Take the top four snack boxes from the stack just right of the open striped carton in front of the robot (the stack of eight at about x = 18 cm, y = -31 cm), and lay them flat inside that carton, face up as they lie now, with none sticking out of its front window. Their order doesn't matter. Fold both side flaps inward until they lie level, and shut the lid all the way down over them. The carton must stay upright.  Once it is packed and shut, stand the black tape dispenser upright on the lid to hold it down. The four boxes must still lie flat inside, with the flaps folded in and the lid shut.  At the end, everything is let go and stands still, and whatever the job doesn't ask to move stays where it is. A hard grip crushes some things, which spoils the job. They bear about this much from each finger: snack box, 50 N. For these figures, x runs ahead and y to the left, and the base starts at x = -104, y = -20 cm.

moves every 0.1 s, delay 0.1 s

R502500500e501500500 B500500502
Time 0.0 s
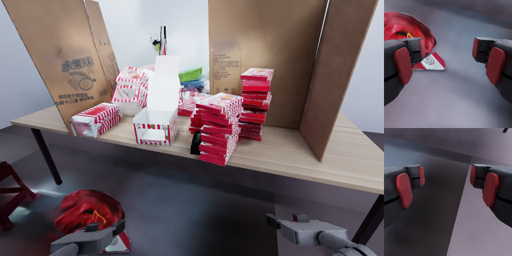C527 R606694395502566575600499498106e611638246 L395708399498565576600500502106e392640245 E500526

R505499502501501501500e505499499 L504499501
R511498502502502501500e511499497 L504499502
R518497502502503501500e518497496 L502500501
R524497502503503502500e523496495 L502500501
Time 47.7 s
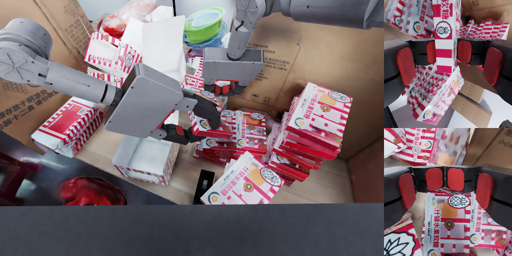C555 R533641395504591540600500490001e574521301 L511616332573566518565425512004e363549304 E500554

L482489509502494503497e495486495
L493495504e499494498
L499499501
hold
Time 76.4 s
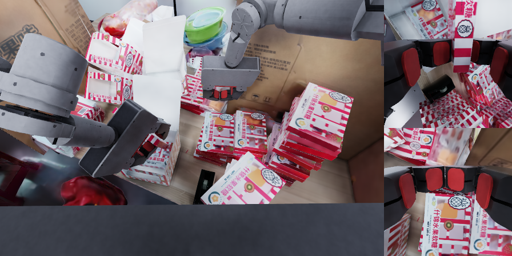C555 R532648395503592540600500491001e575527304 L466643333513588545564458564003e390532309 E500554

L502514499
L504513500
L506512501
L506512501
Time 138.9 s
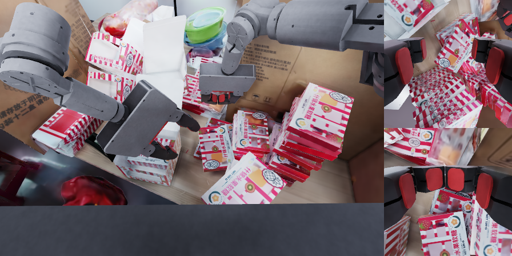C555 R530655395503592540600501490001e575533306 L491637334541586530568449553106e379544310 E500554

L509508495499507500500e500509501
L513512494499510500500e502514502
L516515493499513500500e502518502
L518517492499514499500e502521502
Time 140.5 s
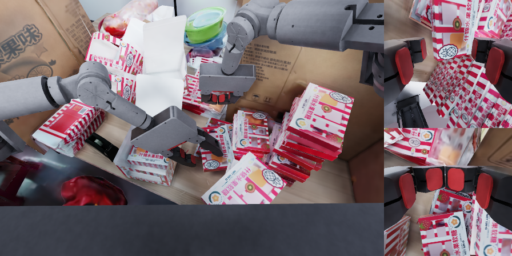C555 R530655395503592540600501490001e575533306 L512660329558581504581442501106e381571309 E500554

hold
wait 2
L503505499
L506509498500500498500
L507510497
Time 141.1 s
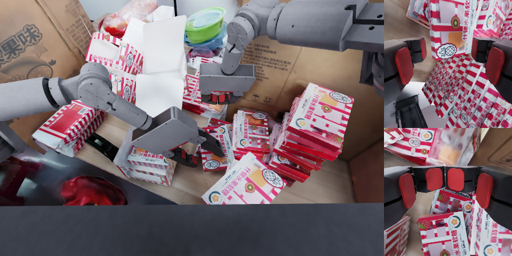C555 R530655395503592540600501490001e575533306 L513661328560580504580440501106e381572309 E500554

L506510498500500498500
L504508499
L504507499
L505506499501501499500
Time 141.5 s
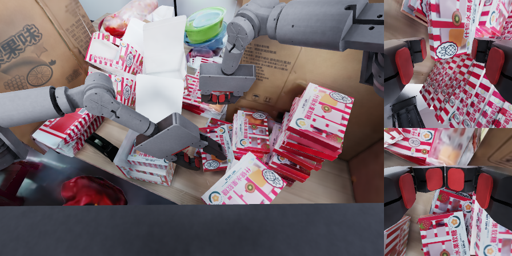C555 R530655395503592540600501490001e575533306 L515665327561579504579439501106e381576308 E500554

L505505499
L503506499
L503505499
L503505499
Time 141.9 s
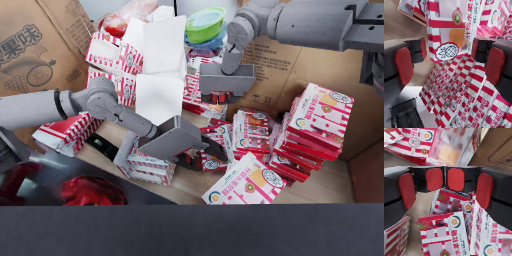C555 R530655395503592540600501490001e575533306 L517667327562578504578438500106e382577308 E500554

L503504500500500499500
L503503500
L503503499
L501503499
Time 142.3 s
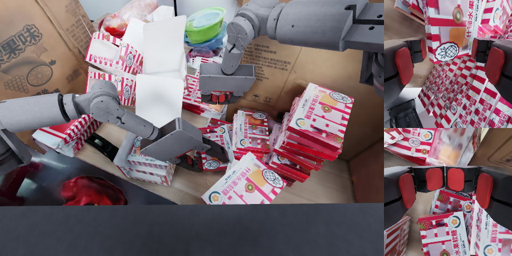C555 R530655395503592540600501490001e575533306 L518669327563578504578437500106e382579308 E500554

L501502500
L502502501
L503503500
L503503500
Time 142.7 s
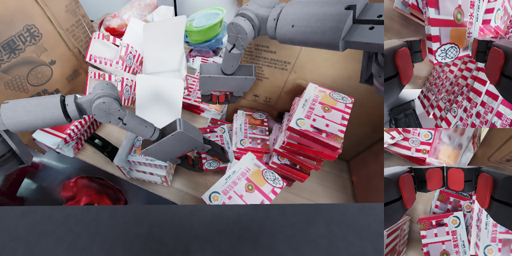C555 R530655395503592540600501490001e575533306 L519670327563578504578437500106e383579308 E500554

L502502500
L502502500
L503503500
L503503500
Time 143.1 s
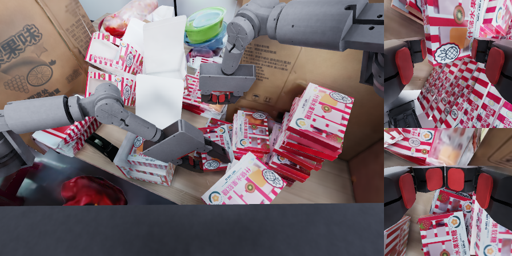C555 R530655395503592540600501490001e575533306 L520671327563578504578437500106e384580308 E500554

L502502500
hold
hold
hold
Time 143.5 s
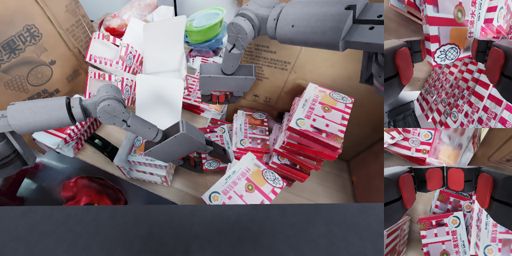C555 R530655395503592540600501490001e575533306 L521672327563578504578437500106e385580308 E500554

hold
L501497500500500499460
L503494500500500499460
L505491499499500500460
L506489499500500501460
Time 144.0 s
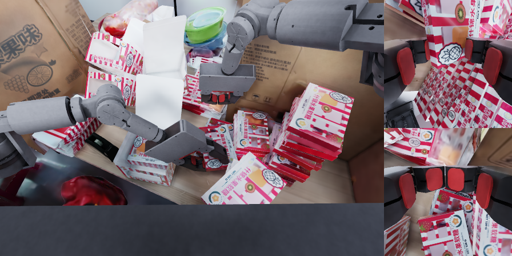C555 R530655395503592540600501490001e575533306 L522670327564577504577436499051e385580308 E500554

L506488500500499500477
L506487500
L505487500499500500489
L503487500499500500495
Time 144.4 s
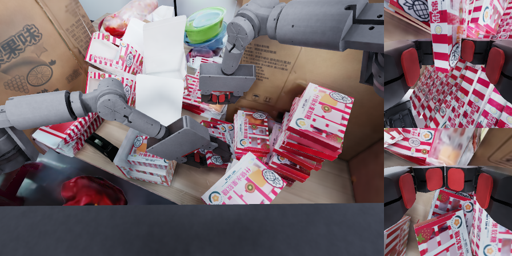C555 R530655395503592540600501490001e575533306 L525665326564577504577436500010e387577309 E500554

L503486499
L503485500
L504486500
L501486501
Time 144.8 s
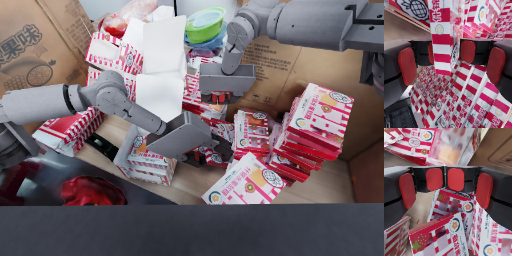C555 R530655395503592540600501490001e575533306 L525661326563578503578437501003e388574310 E500554

L499485502
L498485503
L498485503
L498486502
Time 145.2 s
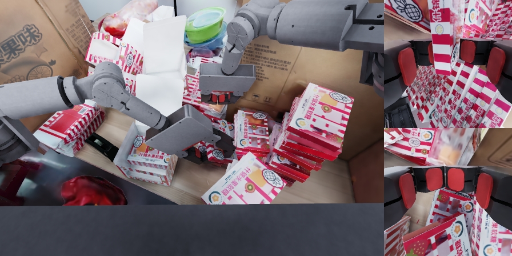C555 R530655395503592540600501490001e575533306 L525655327563577503577437501003e388571311 E500554

L498486502
L498486503
L499485503
L498485502
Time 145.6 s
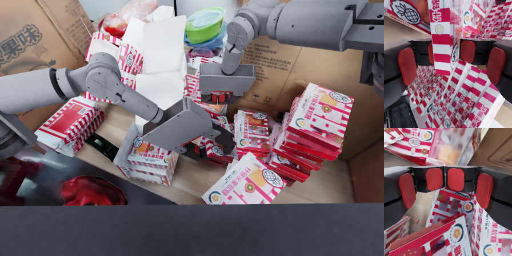C555 R530655395503592540600501490001e575533306 L525649328563577503577437501003e388568311 E500554

L498486502
L499492501
L500497501
hold
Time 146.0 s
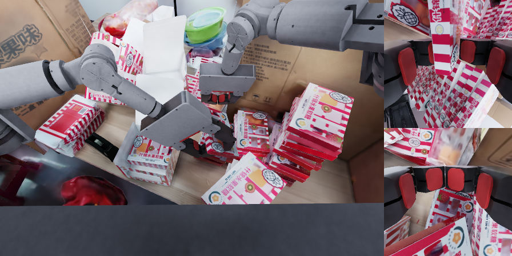C555 R530655395503592540600501490001e575533306 L524645328563577503577437500003e387566312 E500554

hold
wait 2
L499499499e501497501
L498497496500498502497e501493501
L495494494499496503497e502489502
